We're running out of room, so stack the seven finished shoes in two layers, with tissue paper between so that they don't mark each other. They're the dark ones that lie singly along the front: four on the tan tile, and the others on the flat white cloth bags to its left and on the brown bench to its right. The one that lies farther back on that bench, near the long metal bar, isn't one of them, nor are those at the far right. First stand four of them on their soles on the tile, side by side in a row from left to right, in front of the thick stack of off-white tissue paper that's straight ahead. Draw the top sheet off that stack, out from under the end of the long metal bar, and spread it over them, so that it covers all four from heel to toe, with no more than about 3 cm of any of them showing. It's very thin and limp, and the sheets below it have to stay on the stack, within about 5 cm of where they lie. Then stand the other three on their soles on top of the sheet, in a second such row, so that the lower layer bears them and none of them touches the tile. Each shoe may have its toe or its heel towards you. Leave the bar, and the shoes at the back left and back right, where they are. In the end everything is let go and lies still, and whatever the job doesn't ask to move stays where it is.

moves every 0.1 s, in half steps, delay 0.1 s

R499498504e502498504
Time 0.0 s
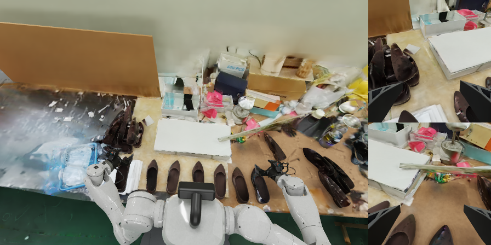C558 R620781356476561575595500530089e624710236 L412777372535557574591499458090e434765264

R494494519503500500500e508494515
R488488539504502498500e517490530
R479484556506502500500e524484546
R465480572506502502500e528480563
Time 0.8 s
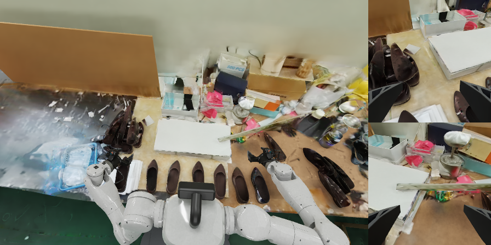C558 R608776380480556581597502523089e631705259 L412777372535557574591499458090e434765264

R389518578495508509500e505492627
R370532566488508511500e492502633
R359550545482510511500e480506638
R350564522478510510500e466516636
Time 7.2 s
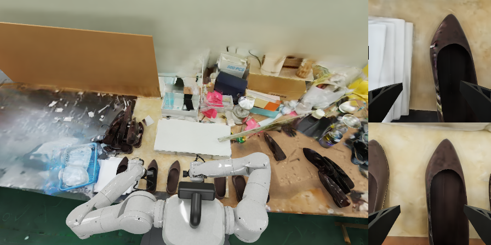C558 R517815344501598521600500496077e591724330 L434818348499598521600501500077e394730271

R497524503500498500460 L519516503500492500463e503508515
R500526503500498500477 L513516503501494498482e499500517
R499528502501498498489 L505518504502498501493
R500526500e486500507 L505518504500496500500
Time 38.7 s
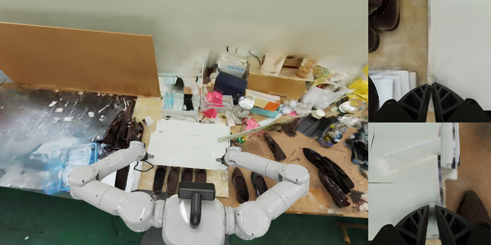C558 R570811364502597522600500493008e621706308 L434811373502597523600500492008e392706304

R492498472 L494498474
R493498471 L495498472
R492498472 L495498472
R492498472 L495498472
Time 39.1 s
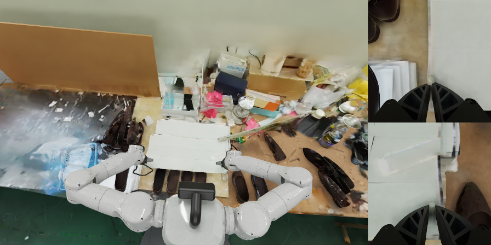C558 R570811359502597522600500493008e623706306 L434812368502597523600500492008e391705300

R493498481 L496496483
R493498478 L496496483
R492498475 L494496479
R492500469 L495498472
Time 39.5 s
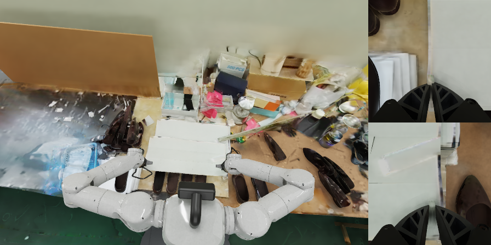C558 R569811353502597523600500493008e624706303 L433811362502597523600500492008e390704296

R493498471 L495498472
R493498471 L495498475
R492498472 L494498474
R491500471 L494498474
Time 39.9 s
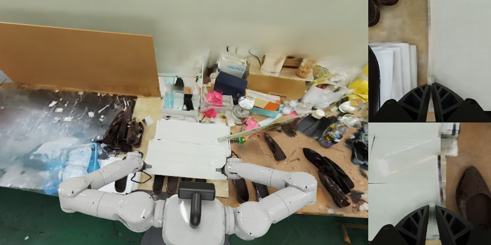C558 R568811347502597523600500493008e626706300 L433811356502597523600500492008e388703291

R493500478 L496498480
R493498478 L497498482
R494498476 L497498479
R493498471 L494498474
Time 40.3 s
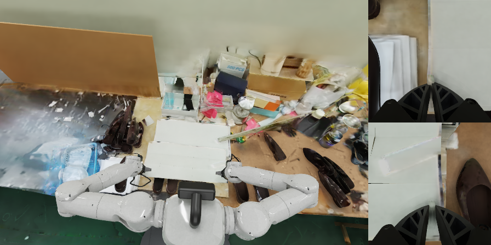C558 R568811343502597523600500493008e627707298 L432811352502597523600500492008e388702288

R493498471 L494498474
R492498469 L496498473
R493500471 L496498473
R493500471 L495498472
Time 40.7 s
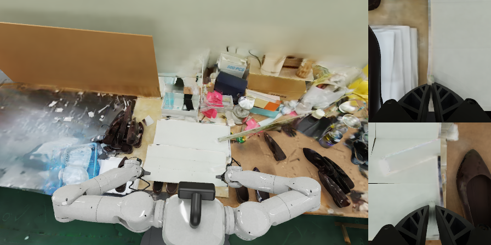C558 R567811336501597523600500493008e628707295 L432811346502597523600500492008e387701283

R494498479 L496498480
R494502479 L497502482
R493506478 L498506480
R492510472 L498508475
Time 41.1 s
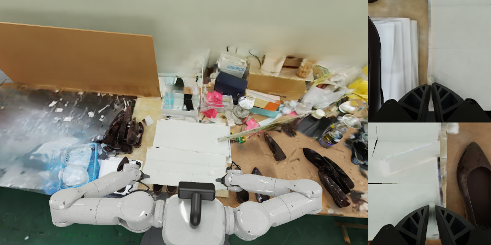C558 R567812332502597523600500493008e629708293 L431812341501597523600500493008e387700280

R492510472 L496508473
R493508471 L496508473
R493508471 L496508473
R493506478 L498506480
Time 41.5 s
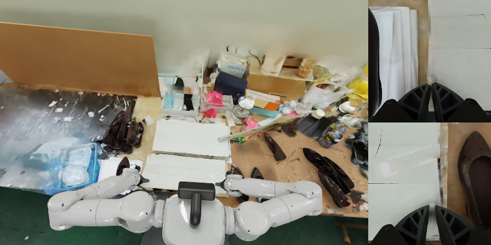C558 R566814326502597523600500493008e629709292 L431814336501597523600500493008e387700277

R493512484 L499512486
R493520486 L501520490
R493526486 L500524487
R493526486 L500524487
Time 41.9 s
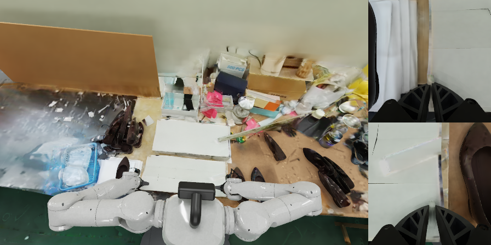C558 R566817323502597523600500493008e628710292 L430818333501597523600500493008e387700278

R493526486 L500526487
R493526486 L503526487
R493526486 L503526487
R494516492 L504516493
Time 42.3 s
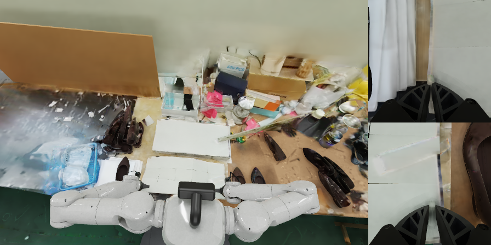C558 R565823320502597523600500493008e627712294 L430823330501597523600500493008e387701280

R494506498499498502517 L501506498501500498523
R493500505502498501517 L500498506503500500523
R493500505502498501513 L499498504502498501517
R495498503 L499498504
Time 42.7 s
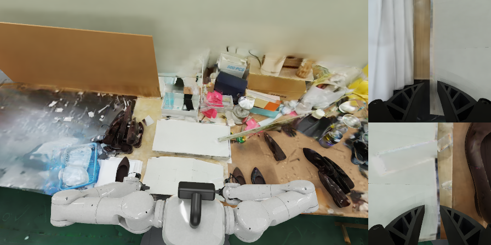C558 R565823320502597522600500493024e627713295 L430824329501597524600501494029e387701281

R496498502 L502498504
R497500503 L502498504
R497500503
R500466503 L499466504
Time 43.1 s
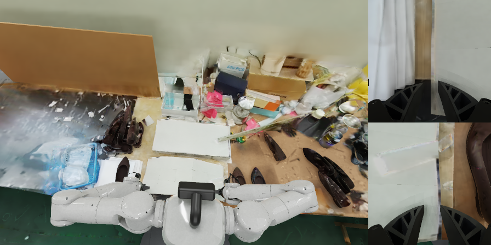C558 R565822320501597522600500494024e628711292 L431823329501597523600500493029e387700277

R505432504 L496432505
R509416508502502501510 L487416512503498500511
R512416510502502501510 L483416514503498500511
R506448508502502501506 L485448511503498500506
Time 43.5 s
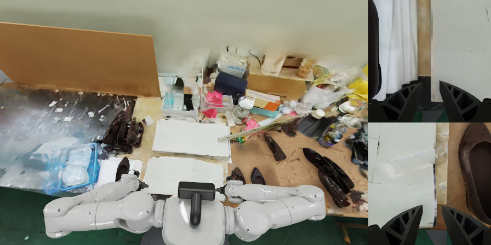C558 R567809320501598522600500494033e630708286 L430810330502597523600500493039e387697270

R500482506 L494480508
hold
hold
hold
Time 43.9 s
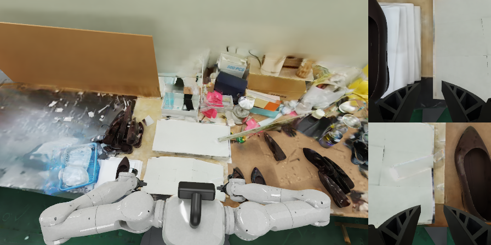C558 R567807321501597522600501493033e631706283 L429807331502597524600500493039e388695266

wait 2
L489502507e500502500
L465508523e500506500
L431516544500498503500e499512502
L401518558500494503500e499518504
L386514563500492503500e499522507
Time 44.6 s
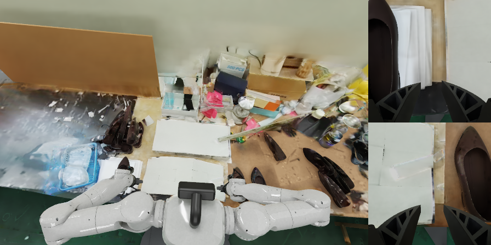C558 R567807321501597522600501493033e631706282 L417810337501597523600500495039e387697266

L376508562500490503500e498522509
L381500554499488502500e498522512
L393494543498486499500e498518512
L415492532500488497500e499514510
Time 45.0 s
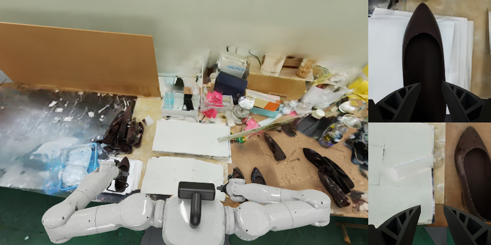C558 R567807321501597522600501493033e631706282 L392811347499598521600500504039e387701268

L445494519498492499500e499508507
L479496509e499504504
L499498504
hold
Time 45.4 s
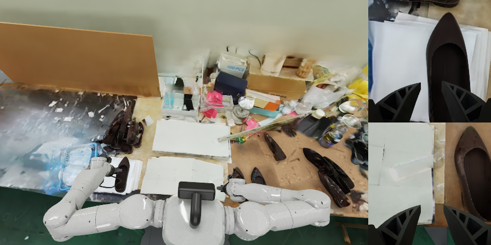C558 R567807321501597522600501493033e631706282 L387810349499598521600500506039e387702268

hold
hold
R502502501e499498502
R500512506499498502500e499496507
R502524510499494504500e497492516
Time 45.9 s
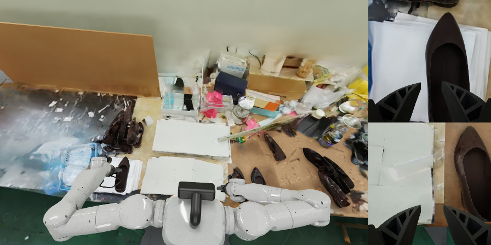C558 R567808321500597522600501494033e631706284 L387810349499598521600500506039e387702269

R510536513498494506500e496486523
R521542515496494505500e494480529
R537546521497492503500e493474533
R555544525497492500500e491466535
